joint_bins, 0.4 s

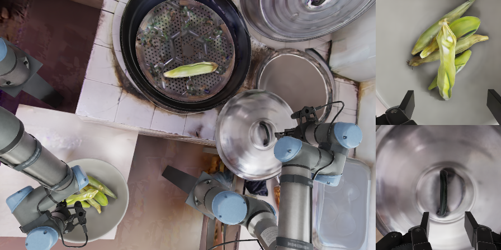R joints -76 -70 -125 -71 88 -37, 371 -526 216, 7 -2 -100, 77 -63 7, 45. L joints -206 -127 -110 -32 96 -76, -344 2 -75, 8 -6 -99, -64 -77 -1, 86. Camera -23 27 1030, 22 -23 -95, 52 -79 31

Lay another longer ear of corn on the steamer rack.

128 128 128 128 128 128 129 128 95 131 160 131 133 216
